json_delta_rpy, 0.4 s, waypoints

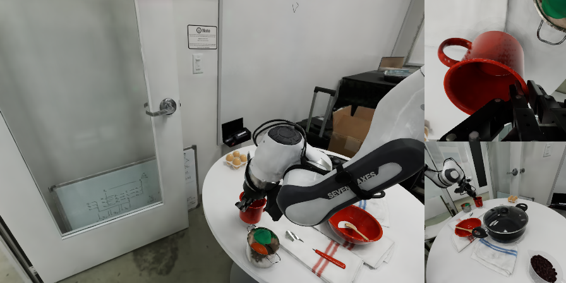R 685 331 97, 33 -7 -94, -15 98 -12, 8. Camera 333 715 603, 72 -52 -46, -58 -82 0

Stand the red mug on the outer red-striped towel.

{"arm": {"position": {"x": -51.5, "y": -77.2, "z": -2.1}, "rotation": {"roll": 0.9, "pitch": 0.6, "yaw": 0.9}, "grip": 0.00}}
